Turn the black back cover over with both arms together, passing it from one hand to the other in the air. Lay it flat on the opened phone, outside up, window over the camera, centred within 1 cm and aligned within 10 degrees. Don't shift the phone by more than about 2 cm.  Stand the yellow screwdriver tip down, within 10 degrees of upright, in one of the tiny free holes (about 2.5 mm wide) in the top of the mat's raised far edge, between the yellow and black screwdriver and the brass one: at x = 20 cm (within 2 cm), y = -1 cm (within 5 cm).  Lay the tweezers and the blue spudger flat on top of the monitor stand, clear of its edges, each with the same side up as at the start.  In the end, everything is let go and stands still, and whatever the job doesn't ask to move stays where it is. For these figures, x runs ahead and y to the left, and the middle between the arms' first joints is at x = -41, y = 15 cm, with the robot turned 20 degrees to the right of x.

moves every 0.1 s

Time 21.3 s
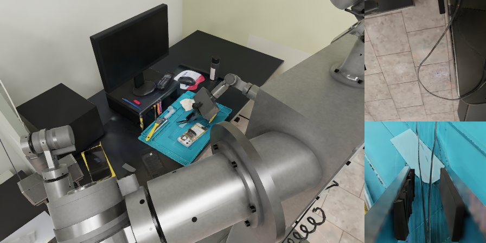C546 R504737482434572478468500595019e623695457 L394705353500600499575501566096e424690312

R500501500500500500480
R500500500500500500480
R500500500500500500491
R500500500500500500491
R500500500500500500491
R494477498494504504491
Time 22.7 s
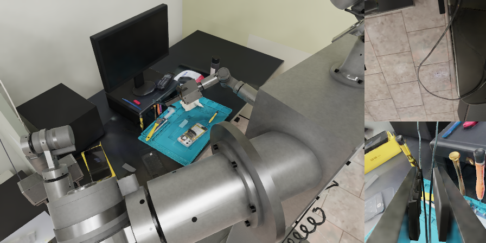C546 R474699475411540478493535593009e605688445 L394705353500600499575501566096e424690312

R458461488487510509491
R459461488487509509492
R459461488487509509492
R477477493492505505492
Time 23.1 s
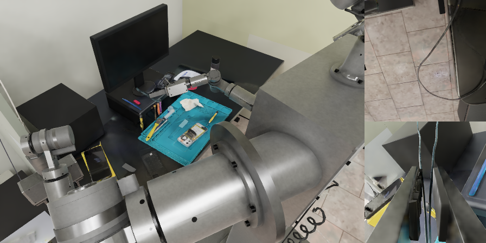C546 R458684471405526485500551586009e596682437 L394705353500600499575501566096e424690312

R495494496
hold
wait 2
R494501496501499498492e496498504
R480506485503497494492e488492513
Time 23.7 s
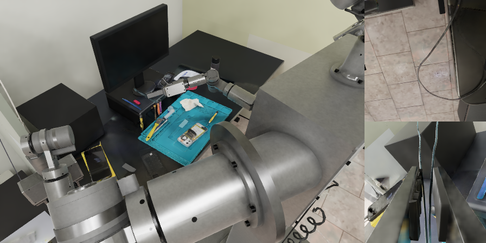C546 R455684468405528484500551586009e593680438 L394705353500600499575501566096e424690312

R467514477507495489492e479484525
R463526482512495484492e471475535
R467535501516498480492e468468541
R477540530520503479492e468462544
